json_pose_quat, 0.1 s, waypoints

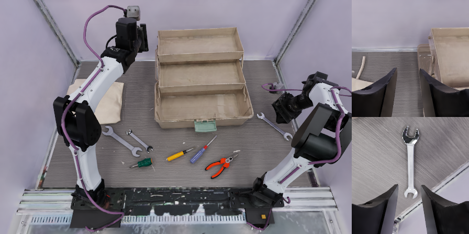R 320 -458 88, 28 24 -93, 66 -75 0, 42. L 585 152 288, 94 -3 -33, -3 -100 1, 41. Camera -112 -5 864, 49 1 -87, -1 -100 -1
{"right": {"position": [0.320, -0.458, 0.088], "rotation": [0.065, -0.920, -0.345, -0.175], "gripper": 0.042}, "left": {"position": [0.585, 0.152, 0.288], "rotation": [0.012, 0.814, -0.008, 0.580], "gripper": 0.041}}

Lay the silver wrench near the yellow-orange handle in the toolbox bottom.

{"right": {"position": [0.330, -0.463, 0.043], "rotation": [0.069, -0.918, -0.348, -0.176]}, "left": {"position": [0.505, 0.182, 0.238], "rotation": [-0.006, 0.874, 0.120, 0.471], "gripper": 0.046}}
